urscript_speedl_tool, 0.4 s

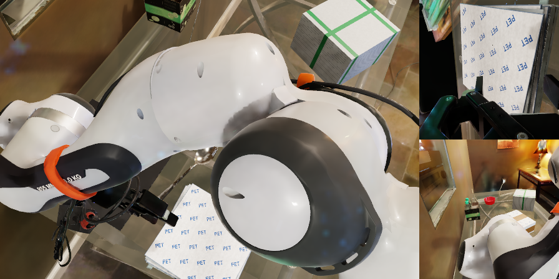R -50 725 179, 73 60 -32, -55 80 25, 72. Camera 801, 5 89 45, 100 -6 0

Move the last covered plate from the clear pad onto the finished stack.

speedl(in_tool([0.067, 0.000, 0.003, 0.00, 0.00, 0.00]), a=5)
rq_move(50)
